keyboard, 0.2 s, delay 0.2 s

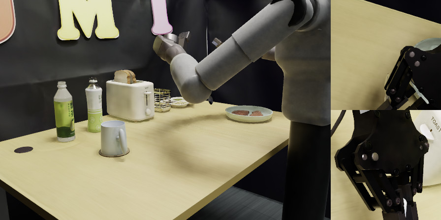R 149 210 1342, -82 55 -15, -40 -36 85, 12. L 138 193 1333, 51 53 68, 86 -23 -46, 10. Camera 377, 0 24 97, 100 1 0

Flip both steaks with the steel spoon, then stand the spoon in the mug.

R> d24 r16 w6 z12 L> d1 x10
